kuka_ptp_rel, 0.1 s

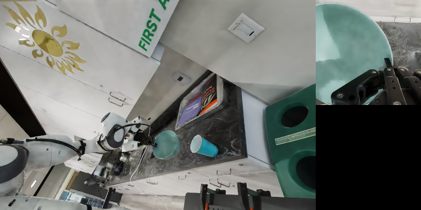R joints 9 -6 25 -144 34 147 3, 394 309 461, 1 33 -94, -4 94 33, 3. Camera 67 -538 737, 57 80 -21, 24 -40 -88

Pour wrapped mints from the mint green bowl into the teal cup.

PTP_REL {A1 1.70, A2 2.89, A3 -0.94, A4 2.42, A5 -5.16, A6 -0.41, A7 4.72}
GRIP(0.1)
